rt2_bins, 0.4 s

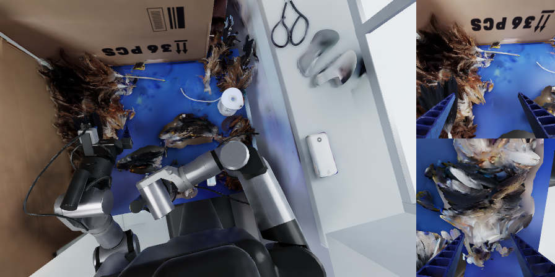R 192 104 23, -1 0 -100, -99 15 1, 75. L 439 213 194, 81 -15 -56, -16 -99 2, 103. Camera 283 -43 919, 7 -10 -99, -20 -98 8

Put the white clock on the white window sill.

0 128 129 130 128 126 128 69 128 128 128 128 128 128 0
